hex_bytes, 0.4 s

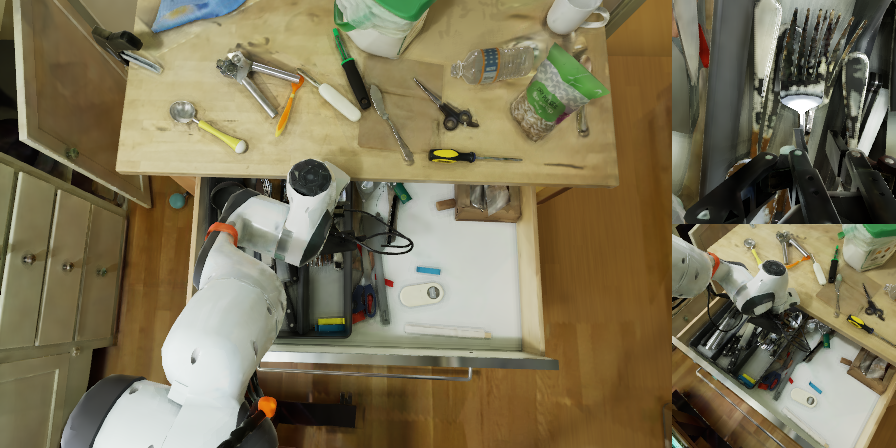R -53 1049 208, -2 100 -2, -99 -2 -14, 25. Camera 1127, 0 98 19, 100 0 0

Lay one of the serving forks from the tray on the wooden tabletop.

801801809800809805B55
